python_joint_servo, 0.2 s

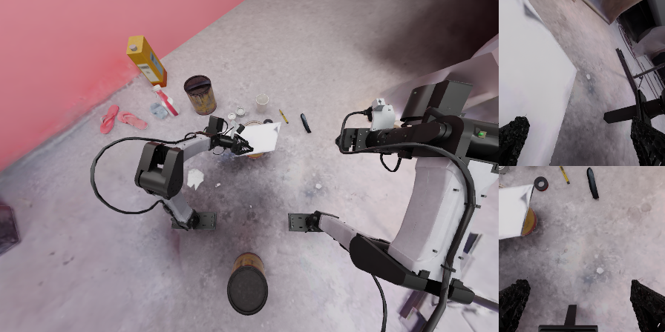R joints -13 78 99 -85 -6 -12, 277 -325 488, 44 0 -90, -1 -100 -1, 94. L joints -16 115 65 -9 63 7, 357 22 269, -2 -92 -39, -67 -27 69, 94. Camera 64 0 907, 29 2 -96, 2 -100 -2
right.servo_j([-0.230, 1.365, 1.720, -1.479, -0.097, -0.204])
right.gripper.move(0.094)
left.servo_j([-0.272, 2.016, 1.143, -0.148, 1.098, 0.126])
left.gripper.move(0.094)

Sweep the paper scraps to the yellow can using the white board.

left.servo_j([-0.184, 2.139, 1.122, 0.366, 1.197, -0.442])
